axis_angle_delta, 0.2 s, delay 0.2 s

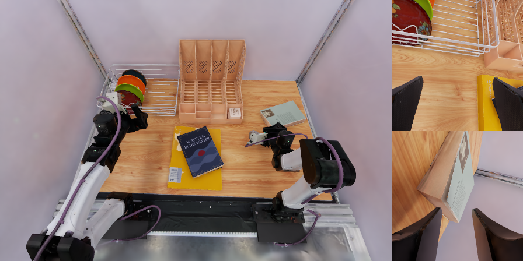R 377 -358 61, 91 0 -40, 40 1 91, 41. L 324 274 236, 95 -7 -30, 0 -97 23, 84. Camera -108 14 855, 51 2 -86, 1 -100 -1

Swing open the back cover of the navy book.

right position: 1.4 -0.1 -0.1; rotation: 0.42 -0.52 -0.74 0.3; gripper: 4.0
left position: 0.0 0.0 0.0; rotation: 0.18 -0.96 -0.21 0.1
